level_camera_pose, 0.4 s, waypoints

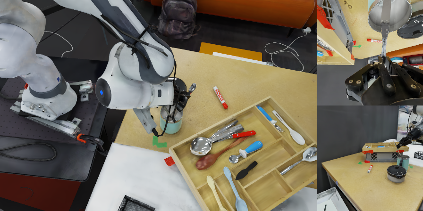R 95 653 442, 67 63 39, -51 0 86, 15. Camera 846, 0 85 52, 100 0 0
R524663361567563539449500586015

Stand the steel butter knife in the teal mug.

R523668360567562540449500586000
